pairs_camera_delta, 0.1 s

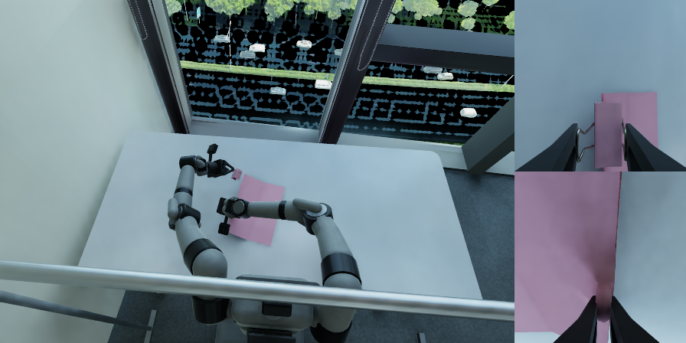R -105 168 1289, 6 22 97, -97 -24 11, 8. L -127 -8 1354, 70 5 72, 71 -18 -68, 32. Camera 1259, 2 -52 -85

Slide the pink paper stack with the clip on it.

R: position x=+1 y=+3 z=-4 rotation rx=+0.1 ry=+0.9 rz=+0.1 grip=-8 | L: position x=-1 y=+4 z=+3 rotation rx=-0.4 ry=-1.0 rz=+0.2 grip=-5
